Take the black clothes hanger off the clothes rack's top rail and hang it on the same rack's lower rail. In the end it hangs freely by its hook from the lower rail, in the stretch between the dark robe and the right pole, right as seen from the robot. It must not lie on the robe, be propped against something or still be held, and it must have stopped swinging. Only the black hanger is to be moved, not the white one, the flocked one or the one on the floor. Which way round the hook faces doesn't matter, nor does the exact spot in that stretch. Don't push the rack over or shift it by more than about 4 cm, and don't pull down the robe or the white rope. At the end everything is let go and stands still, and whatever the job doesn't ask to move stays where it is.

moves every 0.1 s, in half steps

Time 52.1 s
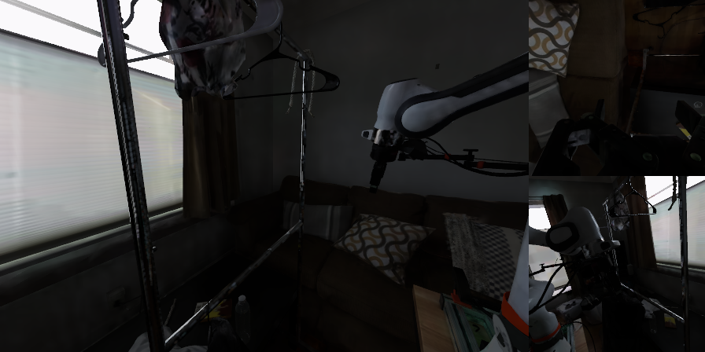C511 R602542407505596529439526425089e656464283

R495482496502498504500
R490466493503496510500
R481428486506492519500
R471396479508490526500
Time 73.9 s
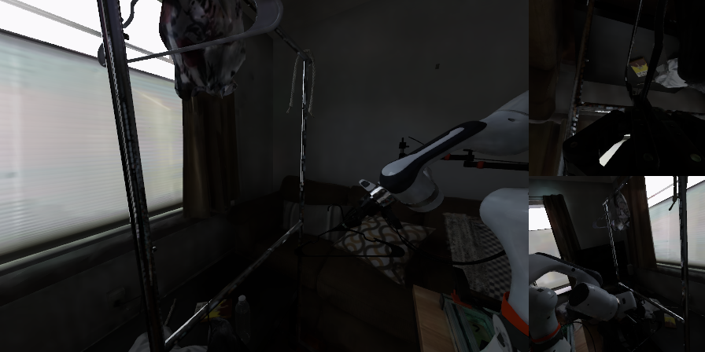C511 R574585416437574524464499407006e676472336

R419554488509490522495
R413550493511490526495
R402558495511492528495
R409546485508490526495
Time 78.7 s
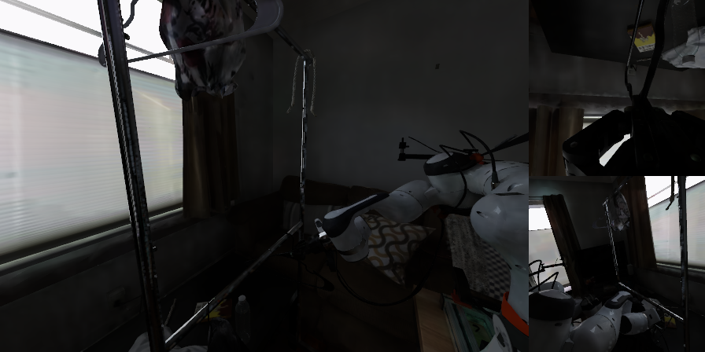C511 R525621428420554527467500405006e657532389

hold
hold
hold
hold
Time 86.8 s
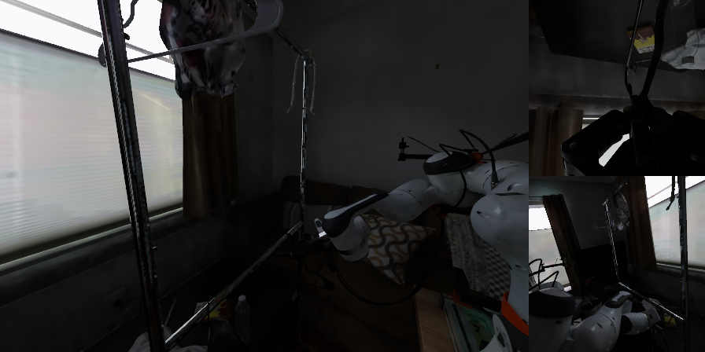C511 R525622428421555527468500405013e657531390

R500500500500500500540
R489484502500500503540
R483474503502500504534
R484474501502500504525
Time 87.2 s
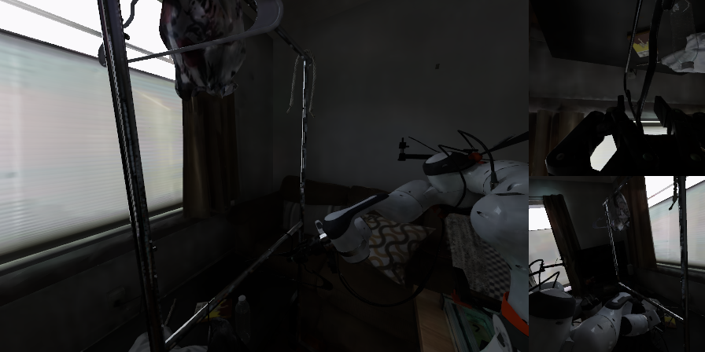C511 R526623428421555527467500405047e657532390

R489480502500500503517
R496490499499500502508
hold
hold
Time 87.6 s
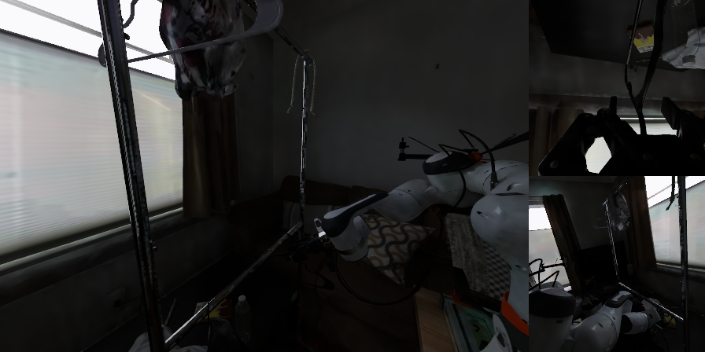C511 R524621428421554527467500405060e657531390

hold
hold
hold
hold
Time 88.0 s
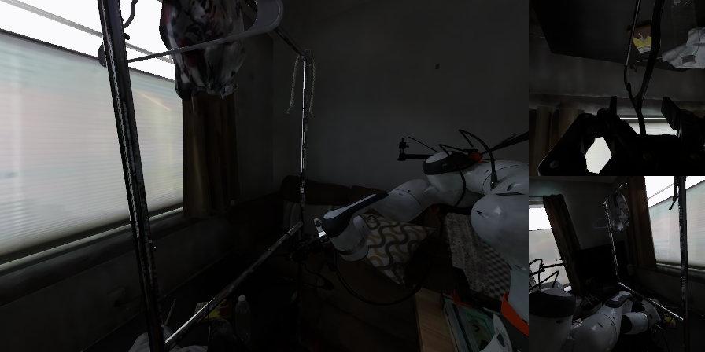C511 R524621428421554527467499405060e657531390

hold
R518496493
R531490488
R555480479
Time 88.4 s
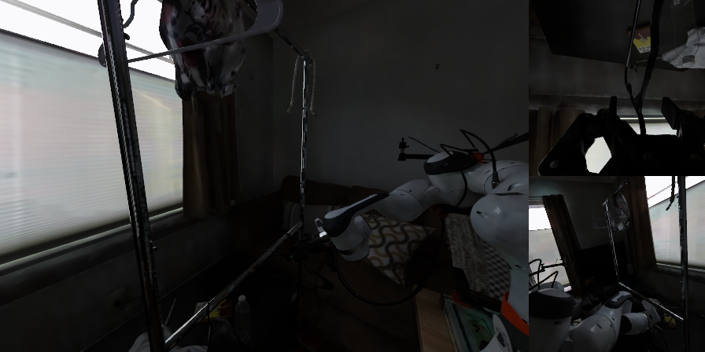C511 R526621428421554527467499406060e659531389

R576470471
R567470473
R573462469504494498500
R573456465506492499500
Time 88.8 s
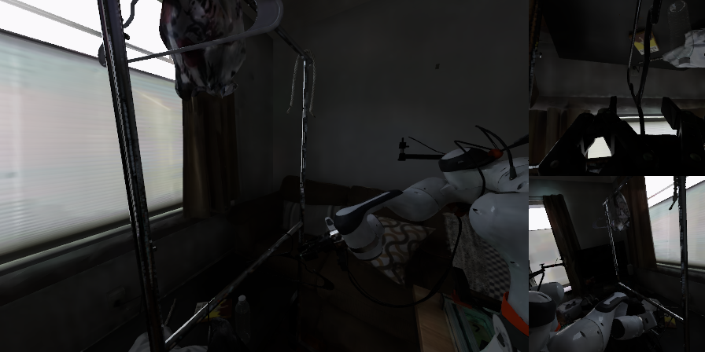C511 R536618426421555529464497407060e668528384

R558460466506492499500
R565444463504490498529
R570428459504490498529
R568412461504490498526
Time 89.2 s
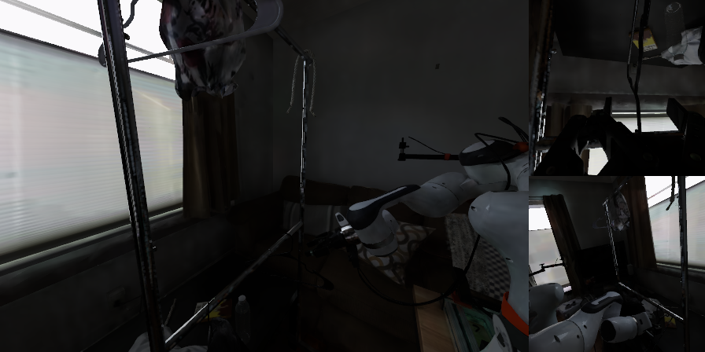C511 R545611423421553529464498407076e677522377

R568404461504490495517
R555420463502490494508
R543438465500492493500
R527466470499492494500
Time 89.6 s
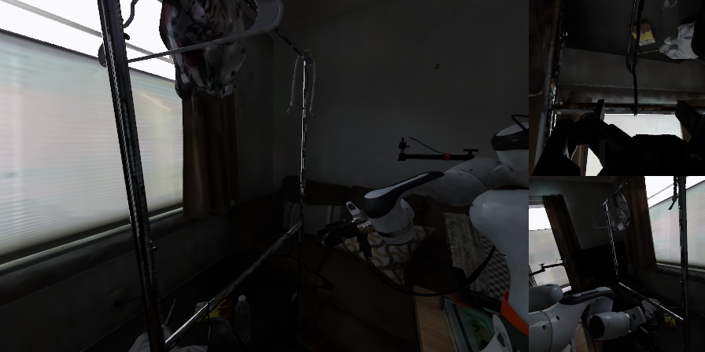C511 R553599420420553529465499406089e685511368

R512484477499494494500
R503496482498494496500
R498498489500494497500
R499496492
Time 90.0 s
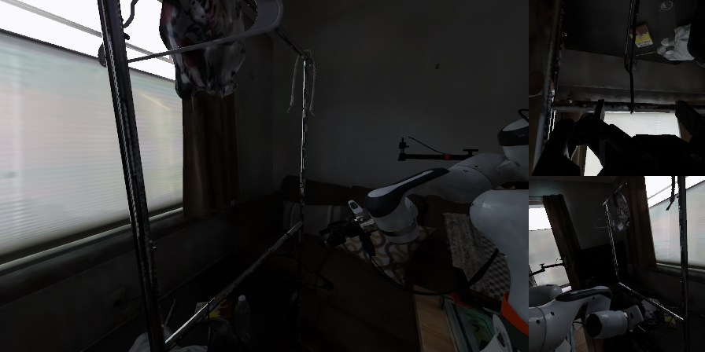C511 R554598419421554528466499406089e685508366

R498496493
R499496494
R501496498
R501498498
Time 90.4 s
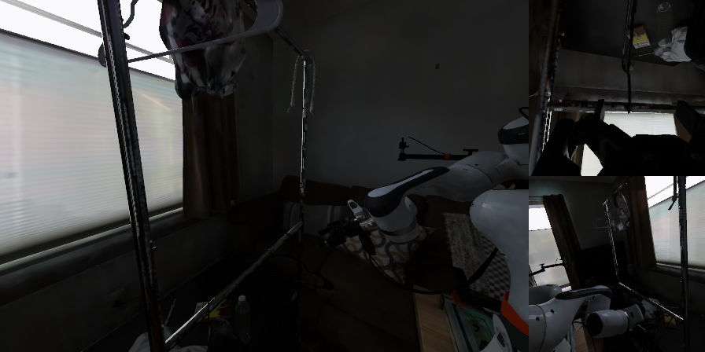C511 R554597418421554527468499405089e685506365

hold
hold
hold
hold
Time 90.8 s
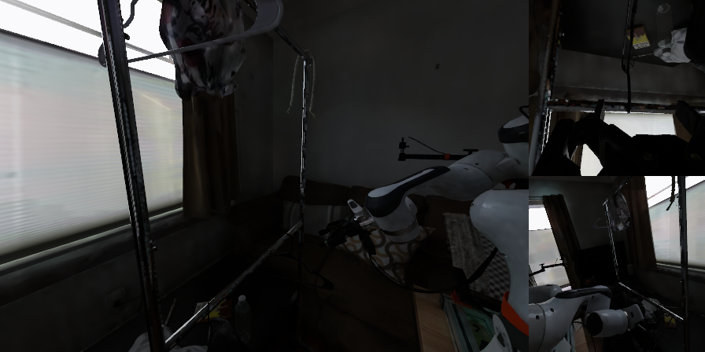C511 R554597418421555527468500405089e684506365

hold
hold
hold
hold
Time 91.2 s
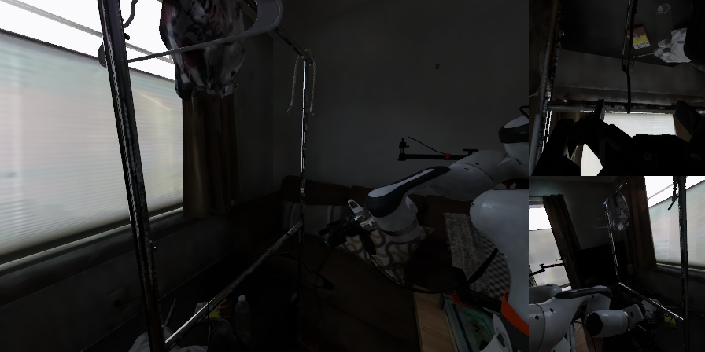C511 R554597418421555527468500405089e685506365

hold
hold
hold
hold
